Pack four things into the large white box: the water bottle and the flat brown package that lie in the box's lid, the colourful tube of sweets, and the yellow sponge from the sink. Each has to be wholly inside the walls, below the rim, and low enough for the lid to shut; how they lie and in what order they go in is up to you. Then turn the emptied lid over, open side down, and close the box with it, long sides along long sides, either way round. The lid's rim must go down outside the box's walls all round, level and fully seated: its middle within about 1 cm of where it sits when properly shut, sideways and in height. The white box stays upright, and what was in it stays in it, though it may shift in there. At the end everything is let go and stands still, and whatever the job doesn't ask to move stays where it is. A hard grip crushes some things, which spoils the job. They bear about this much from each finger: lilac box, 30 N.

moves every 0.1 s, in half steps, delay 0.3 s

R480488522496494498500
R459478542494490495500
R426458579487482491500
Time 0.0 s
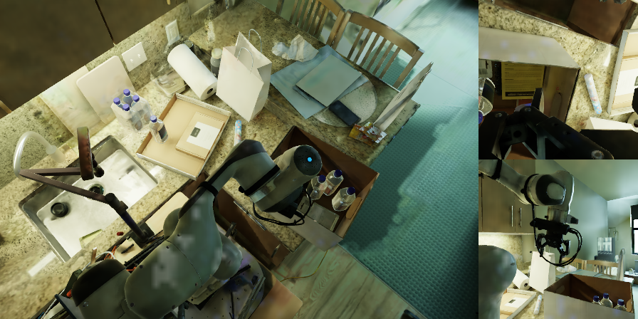C563 R525740351482595525411473538088e447671253

R399440607483476489500
R380426627481472488500
R375422633479470488500
R373422635477470490500
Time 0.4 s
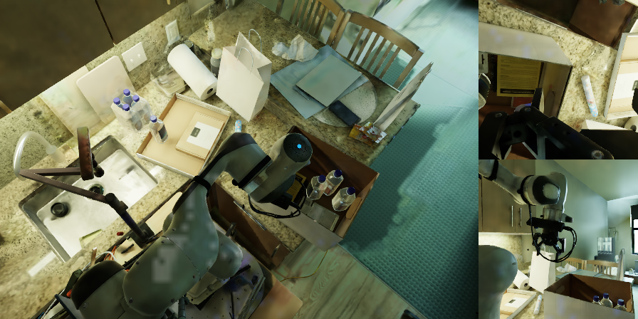C563 R518736359486597520407480532088e449669254

R373422637475470490500
R369422630473470490500
R362422624471468490500
R346420604471466492500
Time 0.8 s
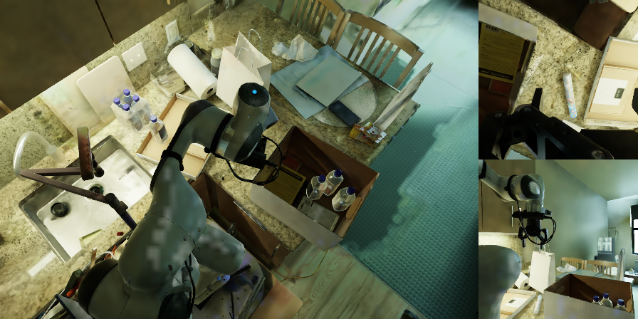C563 R499725378493599510402491518088e456663261

R337420584473464492500
R328420549480460496500
R323422523486458497500
R322424489488460499500
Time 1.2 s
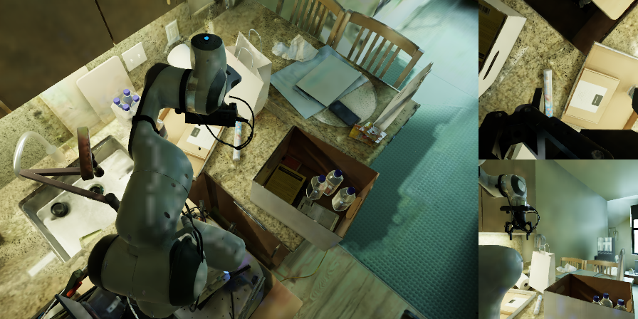C563 R476715393499600497400499501088e461655274

R321428467490460499500
R319432451492462501500
R319434445492462501500
R320440439492462501500
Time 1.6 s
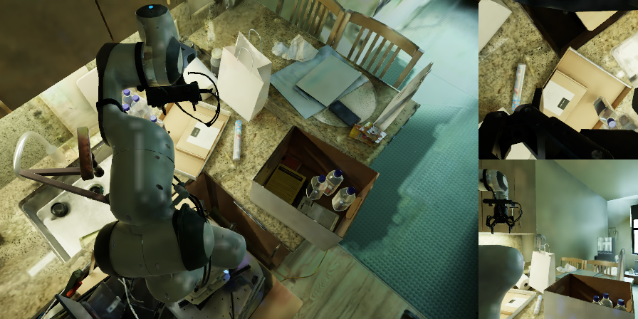C563 R450705394503600491402502478088e463652282

R322442437490462501500
R325452427490460501500
R326460419490460501500
R335474402490466501500
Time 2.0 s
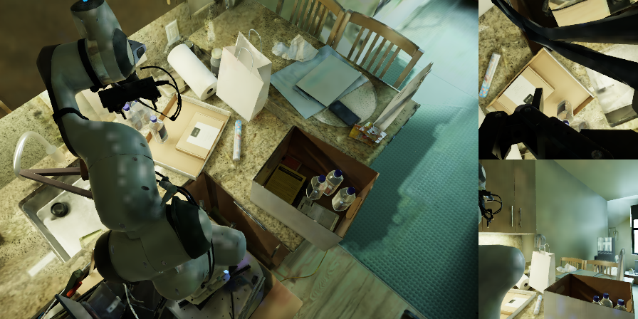C563 R423697385507599491409503458088e463652284

R342484387490472501500
R356498372492476501500
R368508361492480499500
R379518352494482499500
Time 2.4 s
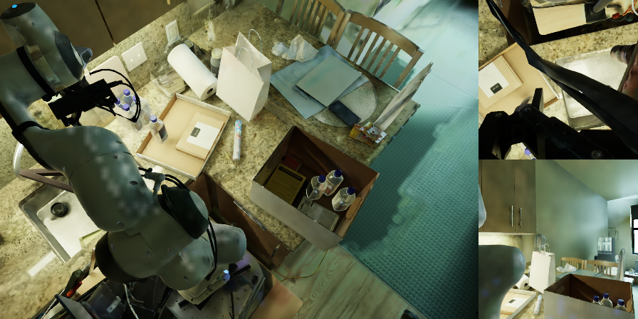C563 R397693372510599491419502441088e462652286

R386524345494484497500
R388532347494484499500
R389540349494482499500
R382558364498482502500
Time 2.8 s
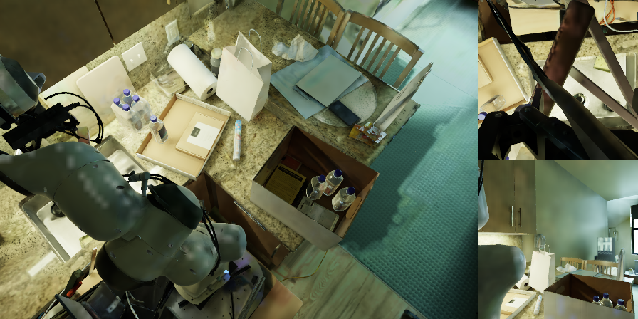C563 R378697350512599490427502432088e460652286

R377574376501482508500
R373598399510482519500
R377618418517482529500
R387642442525482532500
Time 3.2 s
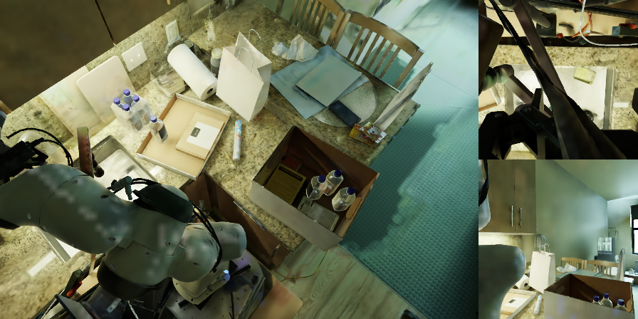C563 R358706326513599492435503424088e459653284

R396658455529482534500
R411670474531484533500
R425676486531484533500
R442680503524482522500
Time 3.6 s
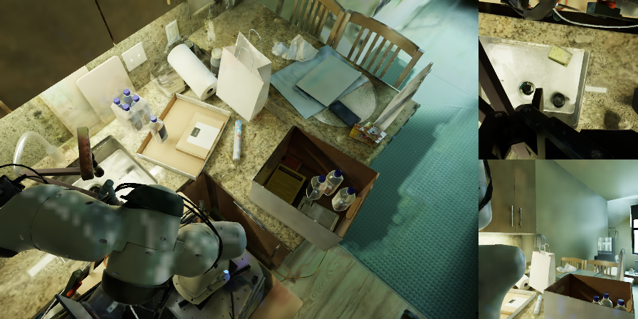C563 R341723315499600501443500418088e457653282

R453682514517480509500
R462682527510476501500
R467680533506474497500
R469682533504474498500
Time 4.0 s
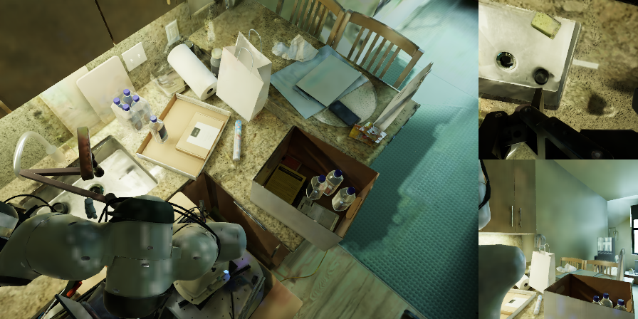C563 R331749310485598511451502413088e453656278

R473686530504474496500
R470690529508474495500
R468694527508474495500
R466694529508474495500
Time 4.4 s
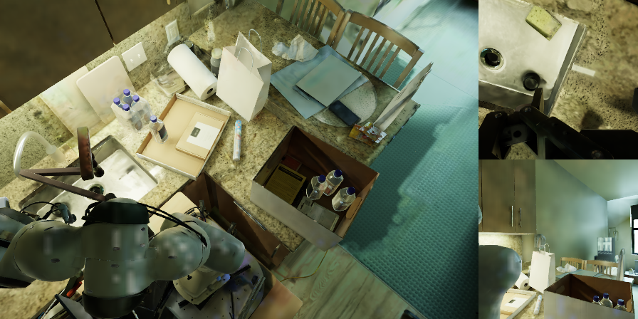C563 R327775313486599508463502407088e440662277

R462690529506474495500
R461682537503468490500
R459676542501462484500
R460668550498454472500
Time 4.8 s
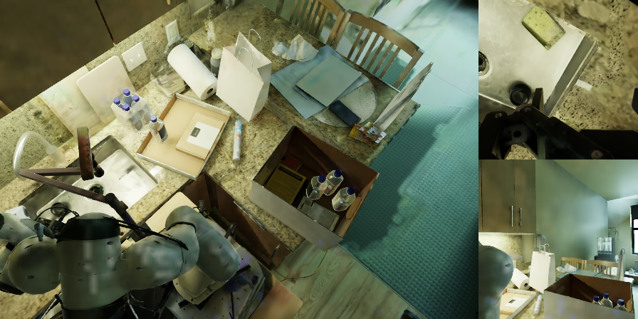C563 R326803316489599508475505403088e424674275

R462664553495448462500
R465660555492446455500
R467658559492442453500
R469638555494450458500
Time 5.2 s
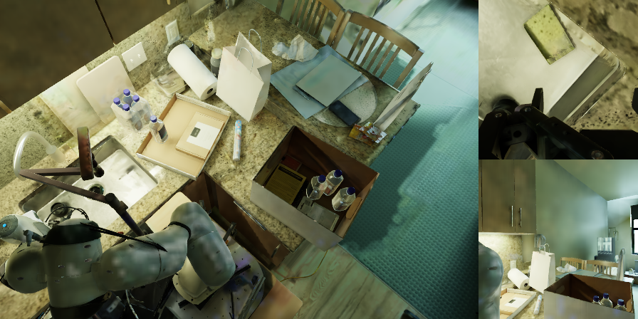C563 R325828322500600506495506400088e409691278

R470620547495456464500
R472580528498470476500e469628533
R473546512499480486500e483586515
R474518504499488494500
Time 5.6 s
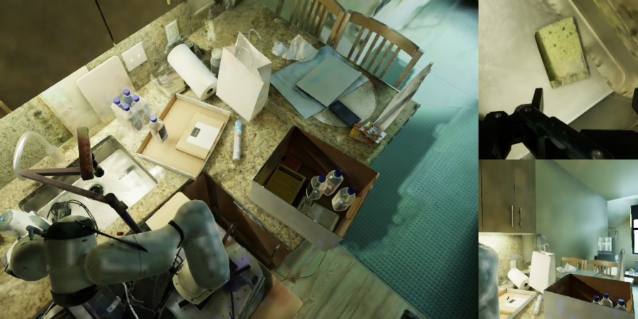C563 R325848330521598504520500402088e399710285

R478502498500492498500
R482496500
R488496503
R492498503
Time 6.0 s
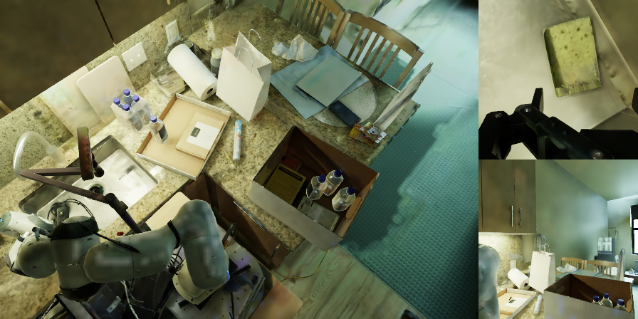C563 R323854331526596505526498404088e396721288

R496502500
R500504500
R502504498
hold
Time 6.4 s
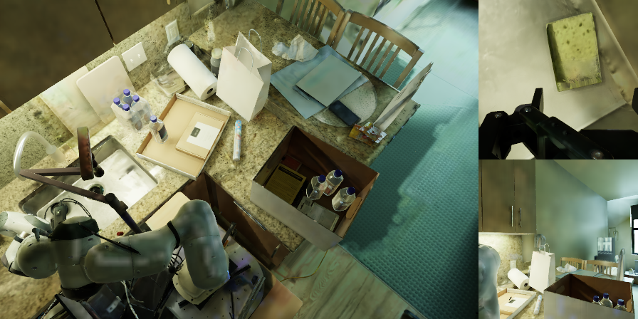C563 R321853332527596506528498404088e396722289

hold
hold
hold
hold
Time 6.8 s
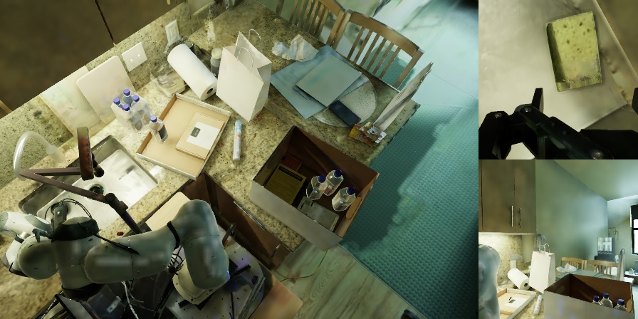C563 R321854332527596506528498404088e396725289

hold
R510532503500502496500
R519566506501504494500
R527600508501506492500
R529622510501506492500
R525622508502506496500e500602520
R519612506e504594520
R504576504
R490542505
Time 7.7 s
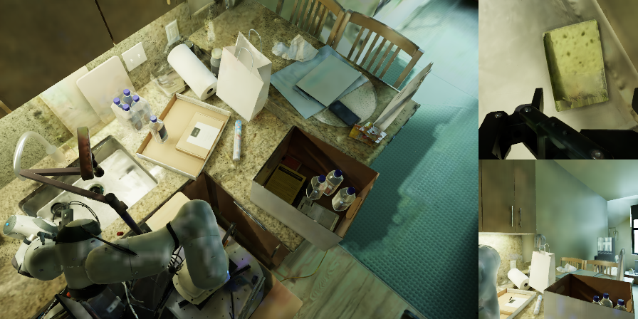C563 R328867333532595506527497404088e395732289

R480516506
R478504506501502506500
R480500506501504506500
R487502507
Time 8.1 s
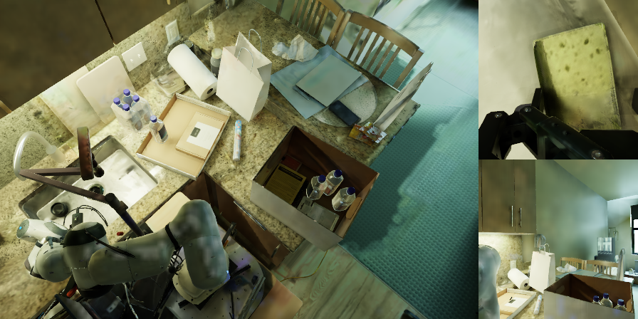C563 R330877332533594506527497404088e396740290

R490504505500504504460
R494506503500502502460
R498508498500502502460
R500506496500500500460
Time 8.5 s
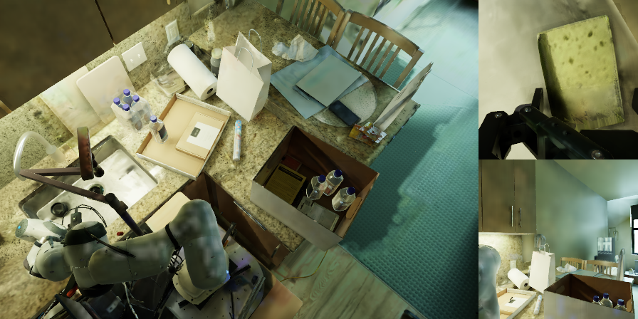C563 R328876333532595506526497404086e396741291

R500504496500500500460
R502504496500500500460
R502502498500500500460
R502502498500500500460
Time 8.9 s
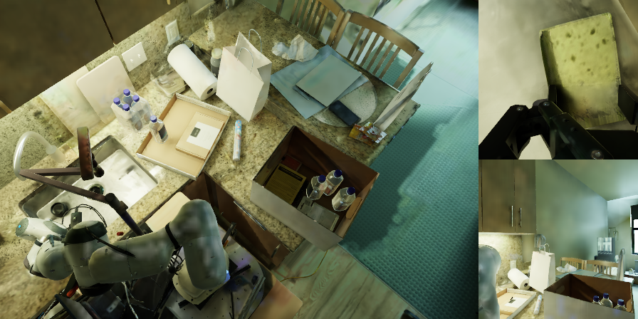C563 R328877334531595506525498403064e396741292

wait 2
R490466497
R479430494
R467384491
R461344489
R476312480503510510490
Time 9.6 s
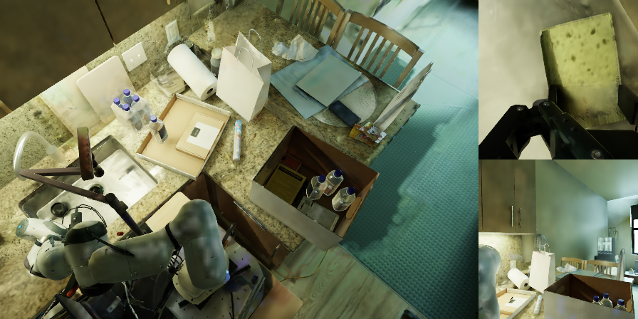C563 R327876333530595506525498403064e396739291

R495296470502520524490
R524288456504532542490
R549288442501540554490e591256374
R575286437501544556490e618258381
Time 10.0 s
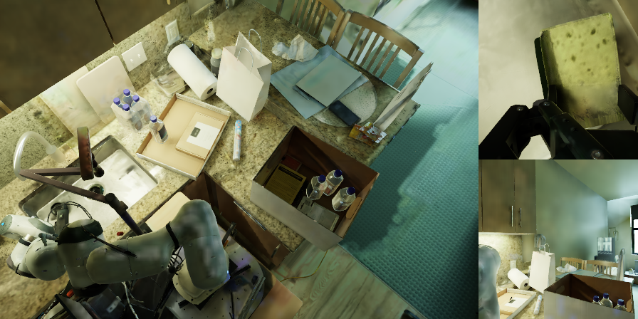C563 R316856332522597507523501403064e397727287

R603294443500548552490
R619302456499546532490
R611302462498546518490
R589296466495544508490
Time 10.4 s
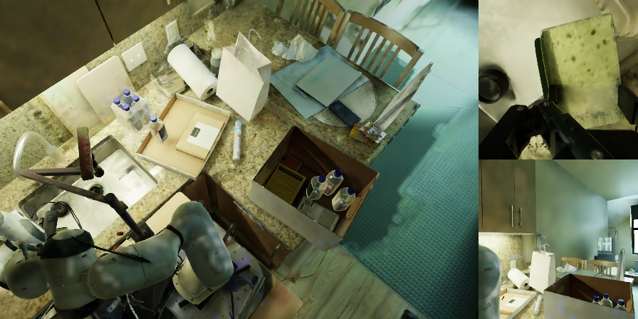C563 R310825324491599509503509400064e406701273

R572292470494542505490
R568298468492542501490
R566304470492542501490e623418479
R568310478492544499490e617434478
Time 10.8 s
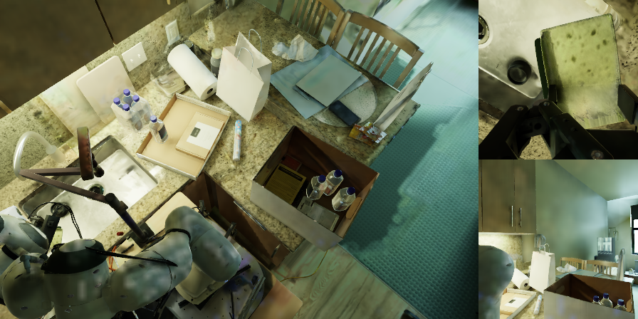C563 R317794319481597515480511403064e424681263

R571316484494544499490
R582322499491540491490
R589326510487538485490
R603330529480532474490
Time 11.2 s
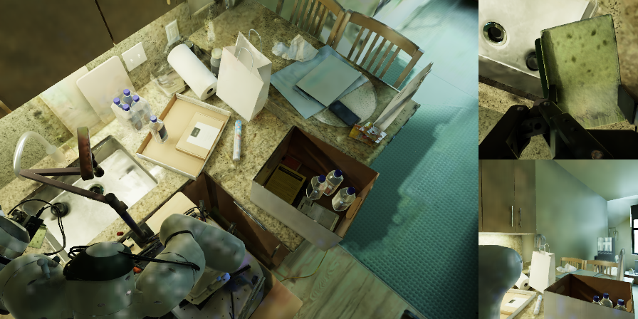C563 R321762316480596518460508409064e440670260

R614334544471528464490
R626344559465524461490
R630348567460522459490
R638360582461522461490
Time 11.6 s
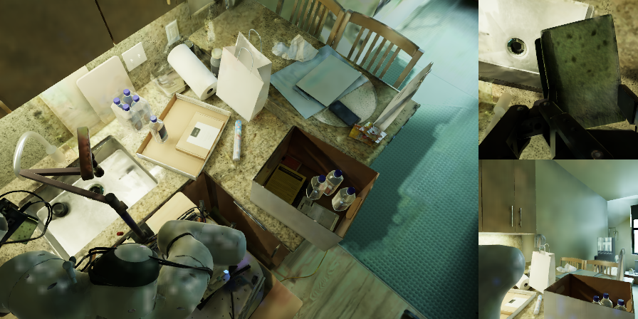C563 R331734318490598516445508417064e448665261

R640368590461522463490
R645386604468522475490
R646398614475522486490
R649418622481520492490
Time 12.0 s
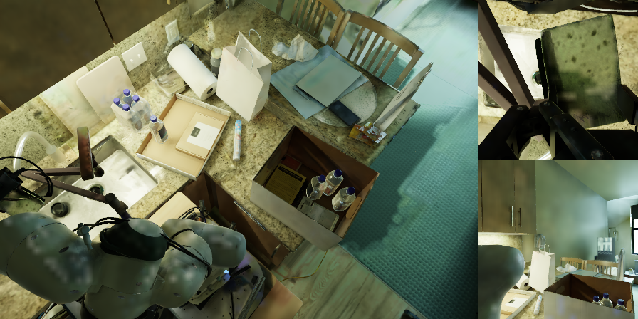C563 R348712330508600502437506423063e449659273

R651436625485518493490
R653452627487516493490
R656460629488516495490
R662476631486518495490
